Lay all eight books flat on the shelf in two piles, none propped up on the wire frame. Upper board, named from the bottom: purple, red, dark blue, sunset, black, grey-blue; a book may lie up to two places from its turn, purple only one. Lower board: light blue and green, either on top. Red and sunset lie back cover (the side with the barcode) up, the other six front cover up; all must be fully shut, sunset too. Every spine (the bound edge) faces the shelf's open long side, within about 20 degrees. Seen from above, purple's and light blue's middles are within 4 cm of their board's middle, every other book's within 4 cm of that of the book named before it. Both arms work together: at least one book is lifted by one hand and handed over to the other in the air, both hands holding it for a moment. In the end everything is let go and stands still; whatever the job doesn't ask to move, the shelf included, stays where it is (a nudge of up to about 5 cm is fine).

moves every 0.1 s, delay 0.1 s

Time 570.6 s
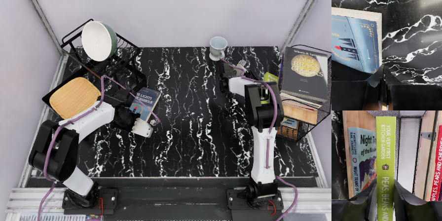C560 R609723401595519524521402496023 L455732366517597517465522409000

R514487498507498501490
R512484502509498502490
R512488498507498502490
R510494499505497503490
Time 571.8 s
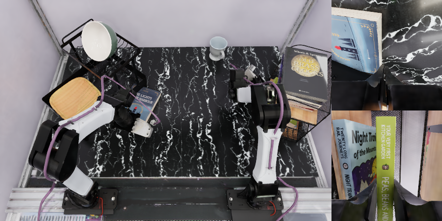C560 R618725398596515521518402492023 L455732366517597517465522409000

R499506502501495504490
R498506502501495504490
R498506502501495504490
R498505502500495504490
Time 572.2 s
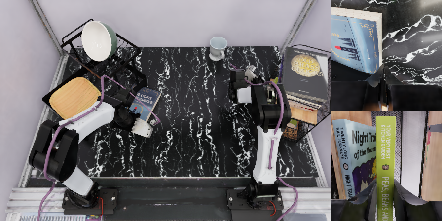C560 R618726397596516522518402492023 L455732366517597517465522409000

R499501503501496503490
R499497504502497502490
R499497504502498502490
R499497504502498502490
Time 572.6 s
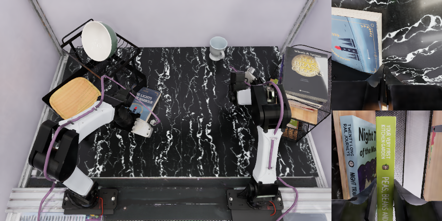C560 R618728397596517524519402493023 L455732366517597517465522409000

R499498503
R499498502
hold
hold
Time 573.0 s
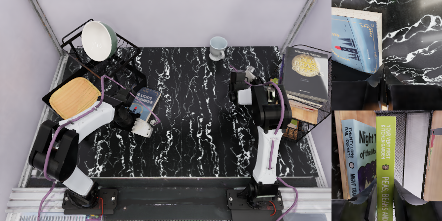C560 R618727398595519526521402493023 L455732366517597517465522409000

hold
R500500500502501501517 L501500496
R500500500502501503517 L502500493500498499500
R500500500503501504515 L502500493
R500501501502501505500 L502498496
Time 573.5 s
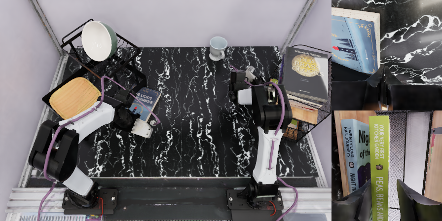C560 R618727398595519526522403492038 L455733364516597516466521408000

R501500502503501505500 L503496500
R501500503503501505500 L503497500
R501500503503501506500 L503497501
R501500503503501506500 L503497501
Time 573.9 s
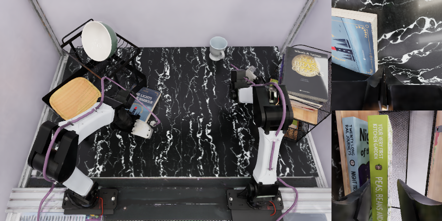C560 R618727397594523526526404491039 L455733364516597516467521408000

R502500503503501507500 L502497501
R501500503504501508500 L501498501
R501501503504501509500
R501500503505501509500
